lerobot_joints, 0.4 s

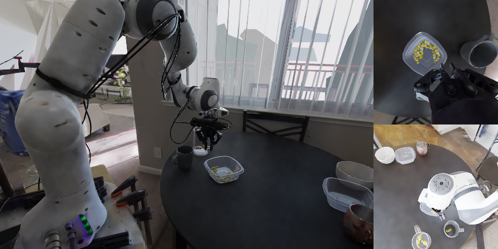R joints 1 35 11 -113 -13 147 -8, 598 119 133, 1 -2 -100, -48 87 -2, 25. Camera 21 -518 611, 53 76 -38, 82 -57 1
{"j1.pos": 1.0, "j2.pos": 35.1, "j3.pos": 10.7, "j4.pos": -113.1, "j5.pos": -12.7, "j6.pos": 147.0, "j7.pos": -7.8, "grip.pos": 29}

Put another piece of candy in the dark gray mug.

{"j1.pos": -1.3, "j2.pos": 41.2, "j3.pos": 11.3, "j4.pos": -106.7, "j5.pos": -11.9, "j6.pos": 146.4, "j7.pos": -12.0, "grip.pos": 28}
